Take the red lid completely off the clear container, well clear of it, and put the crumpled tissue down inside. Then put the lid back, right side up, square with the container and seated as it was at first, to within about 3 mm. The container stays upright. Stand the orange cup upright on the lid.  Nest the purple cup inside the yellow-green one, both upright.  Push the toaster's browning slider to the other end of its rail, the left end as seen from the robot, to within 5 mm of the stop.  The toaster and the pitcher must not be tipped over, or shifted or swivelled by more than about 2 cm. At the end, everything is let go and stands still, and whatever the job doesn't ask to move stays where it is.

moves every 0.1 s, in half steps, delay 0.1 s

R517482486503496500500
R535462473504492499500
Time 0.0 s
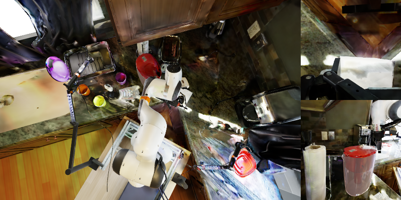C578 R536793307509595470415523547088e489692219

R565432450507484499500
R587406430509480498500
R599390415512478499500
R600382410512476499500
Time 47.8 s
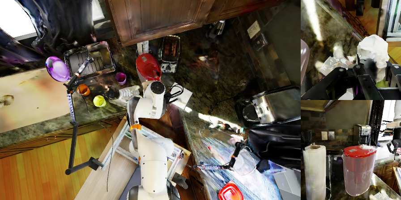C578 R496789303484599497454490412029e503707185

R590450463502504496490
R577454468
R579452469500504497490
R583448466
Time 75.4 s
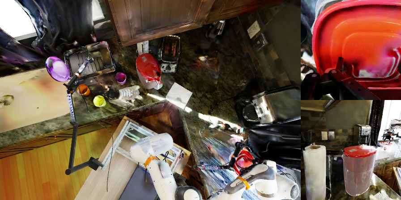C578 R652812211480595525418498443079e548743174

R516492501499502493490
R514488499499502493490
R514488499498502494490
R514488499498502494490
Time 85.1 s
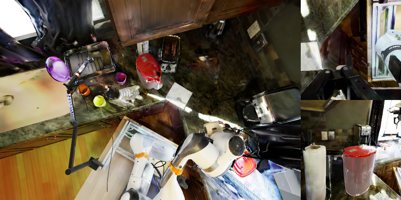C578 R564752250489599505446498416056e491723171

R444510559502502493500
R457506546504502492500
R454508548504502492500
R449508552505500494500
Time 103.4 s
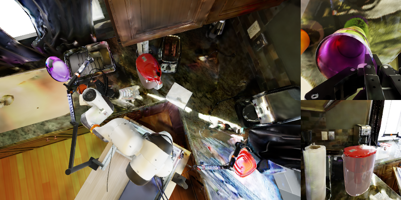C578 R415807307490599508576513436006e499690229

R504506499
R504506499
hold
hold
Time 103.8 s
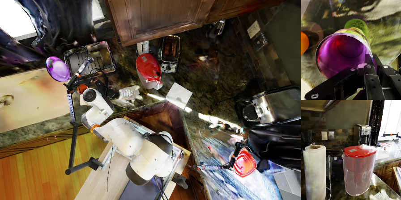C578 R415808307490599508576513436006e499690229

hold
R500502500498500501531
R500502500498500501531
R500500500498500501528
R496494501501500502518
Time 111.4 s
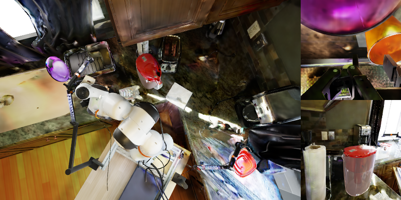C578 R388815338474590535408489462041e485695262

R498530497
R494528499
R491528502
R490528503
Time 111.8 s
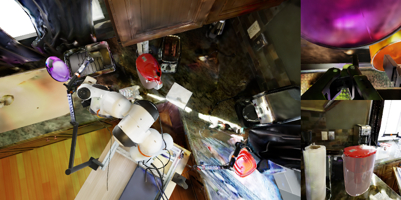C578 R388818337474590534408488462041e484696265

R489522506
R491516507498500501460
R492510506498500501460
R492506506498500501463
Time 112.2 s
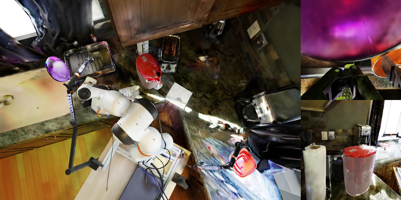C578 R388821337474590534408488462027e483697266

R494504505498500501473
R494504505498500501483
R495504504498500501493
R497504502498500501494
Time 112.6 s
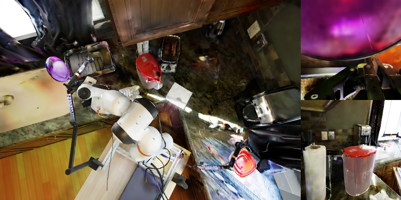C578 R387821338474590534408488462007e483698267

R498504501498500501494
R500504500498500501494
R502504499
R502504499
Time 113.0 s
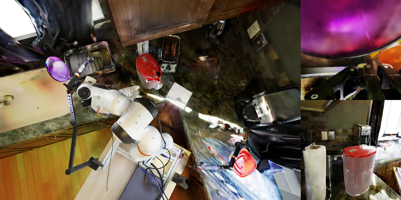C578 R386821338473590534408487462007e483698267

R503504498
R503504498
R503504498
R503504498
R503504498
R503504498
R503504498
R502504496
R502504496
R502504496
R502504496
R502504496
R502504496
R502504496
R502504496
R516482501
R528460506
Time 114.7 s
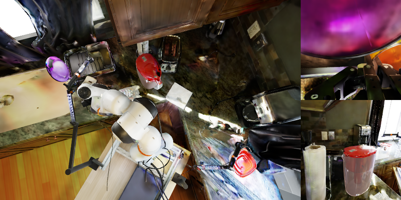C578 R386821338473590533408486462007e484698267

R554450514499502496494
R577440524499504493494
R591432533503506490494
R576434527505504491494
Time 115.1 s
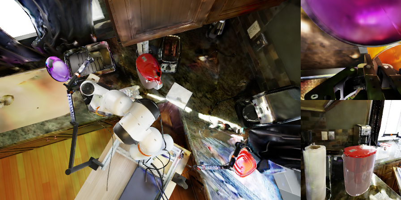C578 R394819341474592529408485464007e486696265

R577432521507506492494
R581432516504506492494
R591428516504506492494
R575434512504504492494
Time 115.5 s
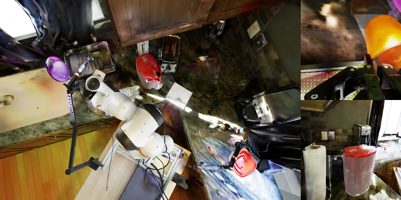C578 R405815345476593528407486466007e489693258

R578428503505504494494
R580424496505506494494
R591420493506506495494
R578424493506506495494
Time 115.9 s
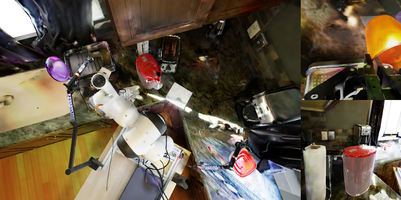C578 R416810346478594527406487469007e492691249

R577422485506506495494
R577418478506506495494
R580414473506504498494
R566422474506504498494
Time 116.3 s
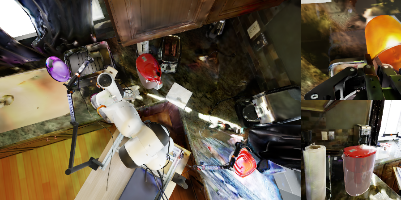C578 R427804345481594528405489471007e495690239

R568420470506504498494
R570418466504504499494
R577416465506504501494
R562422469506504501494
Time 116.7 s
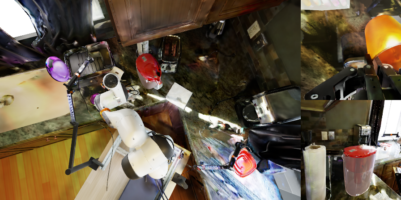C578 R438798342482594528404490473007e499690228

R580412460506504501494
R596402451506506501494
R615388443505506504494
R625380436508508504494
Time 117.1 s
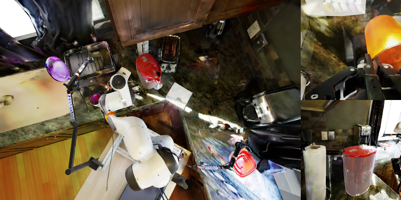C578 R451790338484595528403491476007e503693214

R589404446508506504494
R591406442508506504494
R600406440508506501494
R603410447508506501494
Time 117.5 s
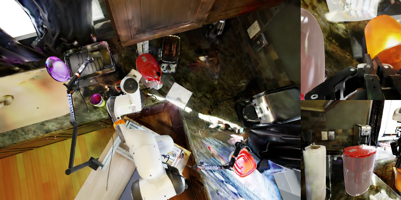C578 R465779331482594529403488479007e508699198

R602412451507506499494
R570434463508504497494
R544454476506504495494
R526468485506502495494
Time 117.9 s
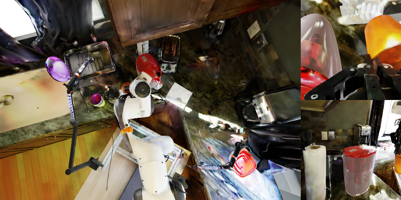C578 R475771326481593531403487480007e510705188

R521476491505502494494
R521478494504502495494
R519476495504502495494
R516476495505504496494
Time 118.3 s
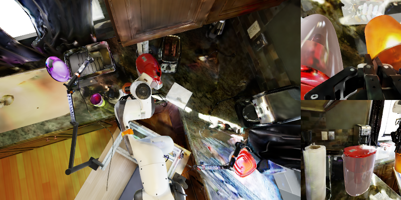C578 R476770325482593532403488480007e510707186

R512478496
R506484498
R502492499
hold
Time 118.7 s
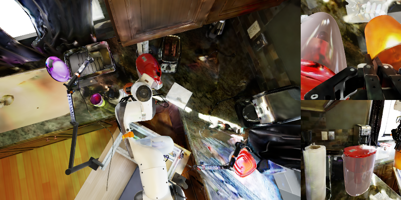C578 R478767325483593534403490480007e510709184

R498502504
R496502505
R496502505
R496502505
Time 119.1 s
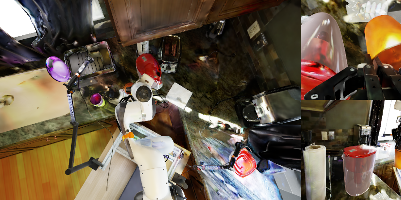C578 R478767325484593534402490481007e510709184

R496502505
R498500504
R497500502
hold
